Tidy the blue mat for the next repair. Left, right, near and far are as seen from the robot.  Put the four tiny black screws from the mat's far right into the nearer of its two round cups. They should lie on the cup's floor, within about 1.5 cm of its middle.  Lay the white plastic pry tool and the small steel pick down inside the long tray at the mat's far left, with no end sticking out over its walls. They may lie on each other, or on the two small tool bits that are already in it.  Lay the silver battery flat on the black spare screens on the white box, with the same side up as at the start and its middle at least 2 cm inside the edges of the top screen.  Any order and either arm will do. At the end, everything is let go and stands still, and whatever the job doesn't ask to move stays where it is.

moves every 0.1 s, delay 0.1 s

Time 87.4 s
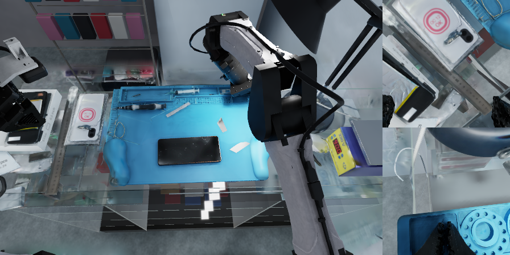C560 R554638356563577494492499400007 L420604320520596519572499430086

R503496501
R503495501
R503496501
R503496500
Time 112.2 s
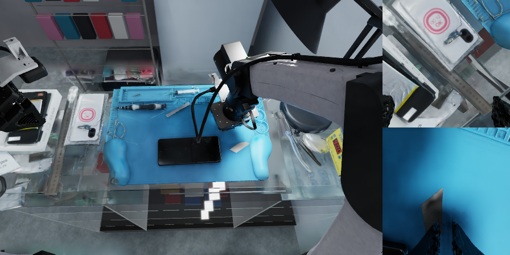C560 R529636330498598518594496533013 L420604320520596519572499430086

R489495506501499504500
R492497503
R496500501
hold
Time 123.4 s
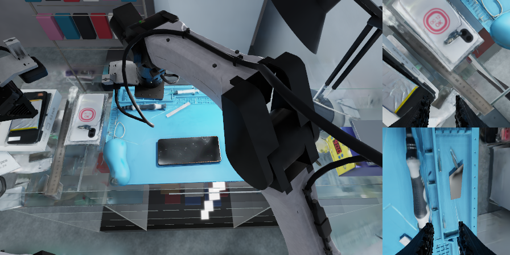C560 R479624347485594529504471596024 L420604320520596519572499430025

R520486487499517515500
R518485488499518516500
R518487488499518516500
R517489487498517515500
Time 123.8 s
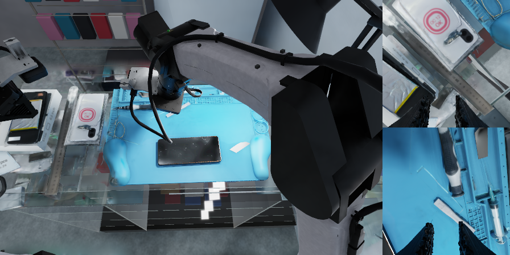C560 R488623338483595526518478596024 L420604320520596519572499430025

R518490486498517515500
R518490486497518515500
R518491486497517514500
R520490488497518514500 L510502504
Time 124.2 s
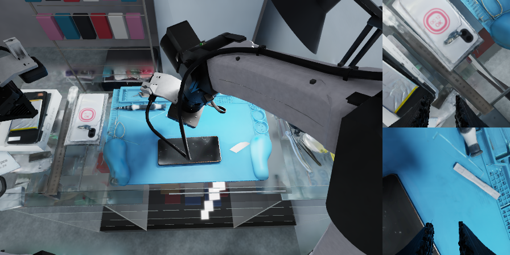C560 R499621327477595522537487592024 L420604320520596519572499430025

R522490488496518515500 L520505507500501500500
R519491491497516514500 L524506508
R520491493500516512500 L530509510500502501500
R520491494504516511500 L533510513501501501500
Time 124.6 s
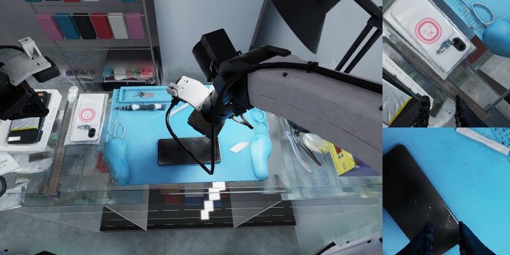C560 R510620320472594520553497585024 L426605321521596517569497428025

R524491493506517510500 L537511515502501502500
R515491501506513508500 L525508512502499503500
R516490505507514508500 L523508513502499503500
R519492506508515507500 L525509515502499503500
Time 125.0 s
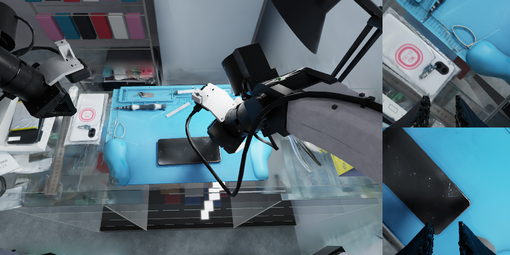C560 R518618313471592526564499577024 L438608324523596515566496425025

R529493501508517507500 L532512516502499503500
R519491506507513506500 L525512513501499503500
R519490509508513506500 L524515513500498503500
R522492508508514506500 L525517515499498503500
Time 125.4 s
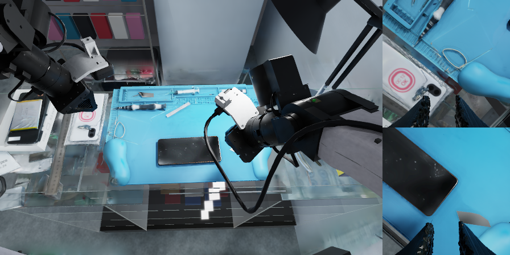C560 R527617310471590533574499567024 L449609327523596517563498422025

R531493502508517506500 L532520518499499504500
R521491506508513506500 L525515515500500503500
R520489507508512506500 L524511519502499503500
R523491506508513506500 L526508522504499503500
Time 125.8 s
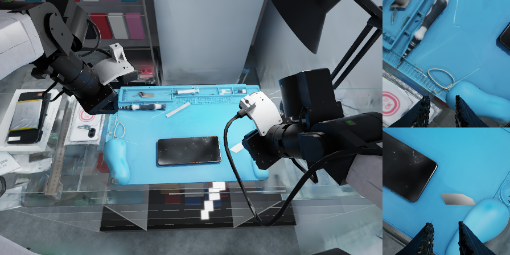C560 R537616307474587541583498556024 L459614328522597512561496421025

R531492503508516506500 L533510526504499503500
R521491505507512505500 L527508522504500503500
R508492509505506504500 L527507523504499503500
R499496509503502503500 L527507524504499503500
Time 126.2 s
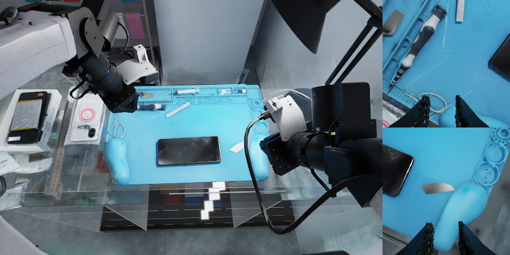C560 R545615306478584549590498544024 L469617331521597511558497419025

R497497509503501503500 L534509528504499503500
R498497509503501503500 L528508522504500502500
R498497509503501503500 L527511521503499502500
R498497509503501502500 L527513521503499503500
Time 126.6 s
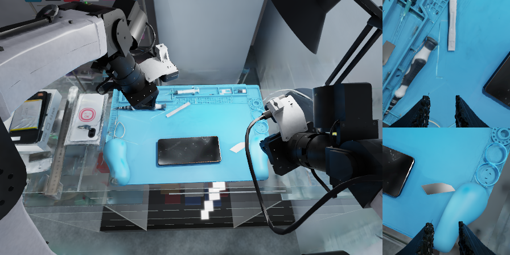C560 R545614306477584549590499544024 L479619335521597511556497417025

R499498508 L527513523503499503500
R500499506 L528518520502500503500
R500501504 L523519518501499503500
L518519518501498503500
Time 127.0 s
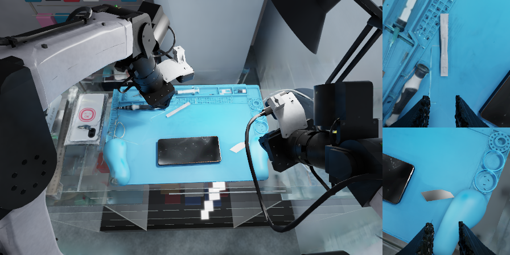C560 R545614307476582552590500543024 L488624338520598510555497416025

L511514515502498503500
L509512513502498502500
L508510513503498502500
L509511514503498502500
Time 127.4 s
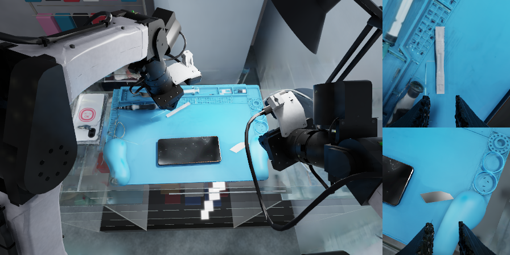C560 R545614308476582552590499543024 L492628340519598508555496416025

L509513513502499503500
L509512513502499503500
L508511512502499502500
L506511510502498502500
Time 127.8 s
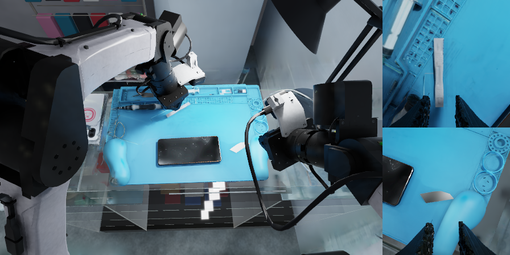C560 R545614308476582552590500543024 L494630341518598507555496416025

L506511510502498502500
L505509511502499502500
L504506511503499502500
L503505510503499502500
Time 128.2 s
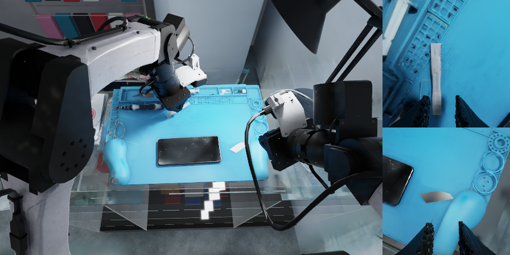C560 R545614308476582552590500543024 L495632341518598506555495417025

L502504509503499502500
L502504509503499502500
L502504509503499502500
L502504508502499502500
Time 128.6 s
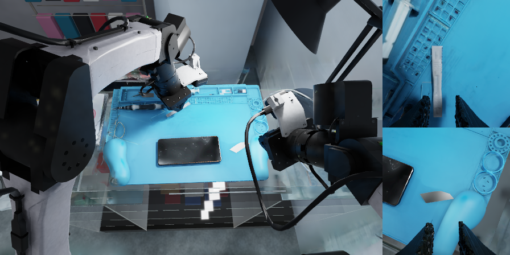C560 R545614308476582552590500543024 L496632342518598507555496417025

L501503505
L500501503
hold
hold
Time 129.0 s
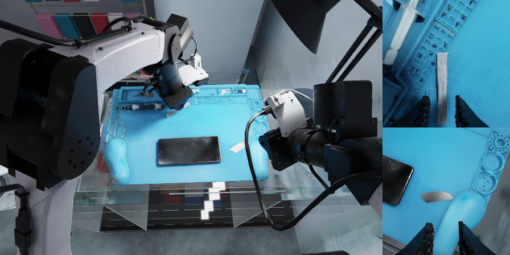C560 R545614308476582552590500543024 L496633344516598508556498417025

hold
L502503501
L503506502500501500500
L502507502
L502508501
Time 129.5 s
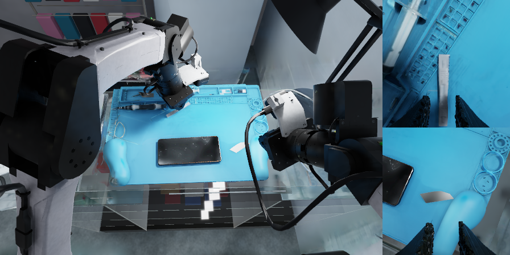C560 R545614308476582552590500543024 L496634344516598508556498417025

L502508501
L502506501
L501507500
L500507499
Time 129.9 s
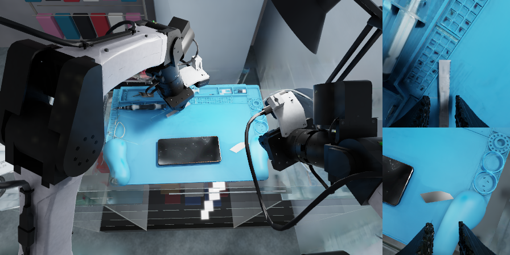C560 R545614308476582552590500543024 L497636345516598508556498417025

L500507499
L500509498
L499509496
L498509495
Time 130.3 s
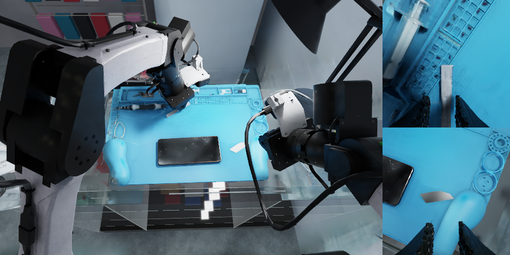C560 R545614308476582552590500543024 L497636346517598510556499417025

L498507495
L498508494
L498508494
L498508494
L498507494
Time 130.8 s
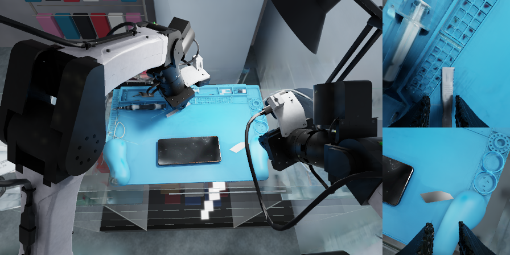C560 R545614308476582552590500543024 L498637346517598510556499417025

L498506494
L498504495
L499502497
hold
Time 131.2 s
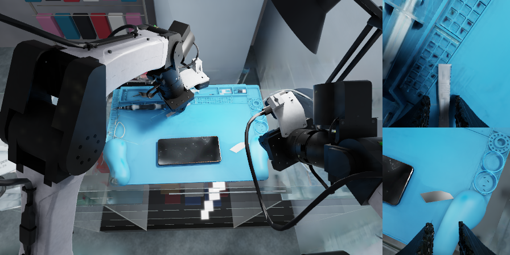C560 R545614308476582552590500543024 L497638345516598508556498417025

hold
hold
L500500500500501499482
L500500500500501500482
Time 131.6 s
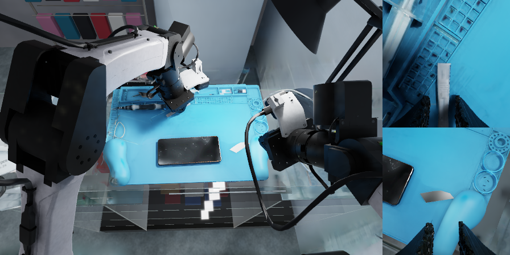C560 R545614308476582552590500543024 L497638345516598508556498417020

L500500500501501500492
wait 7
L500488500
L500478500
L495463503502501500500
L490448507503502500500
